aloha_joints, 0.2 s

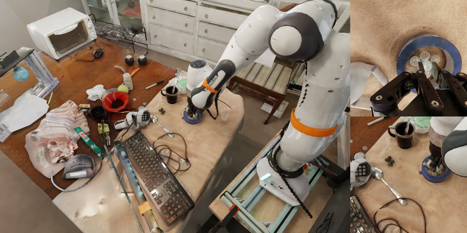R joints -3 19 7 -141 -8 159 5, 477 43 27, -1 0 -100, -10 100 0, 18. Camera 37 560 888, 45 -40 -80, -66 -75 0
[-0.057, 0.333, 0.120, -2.453, -0.141, 2.784, 0.084, 0.21]

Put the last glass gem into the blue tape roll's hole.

[-0.059, 0.319, 0.124, -2.463, -0.135, 2.777, 0.083, 0.00]
